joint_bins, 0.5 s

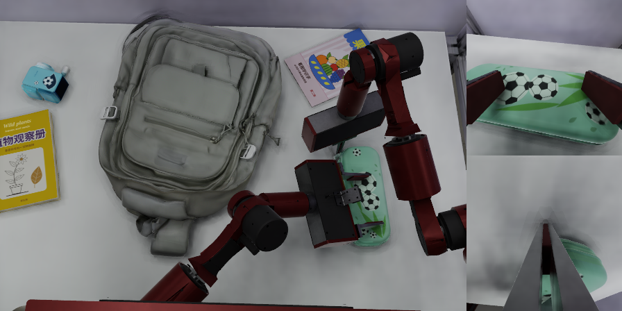R joints 139 -89 -110 -69 16 122 -3, 449 -221 21, -10 -5 -99, 40 -92 1, 0. L joints -75 -130 141 -80 -2 49 45, 321 -270 58, 19 -87 -46, -98 -21 0, 92. Camera 73 -7 969, 35 1 -94, 3 -100 0

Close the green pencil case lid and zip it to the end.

127 127 128 125 128 130 130 0 128 128 128 129 128 128 128 254
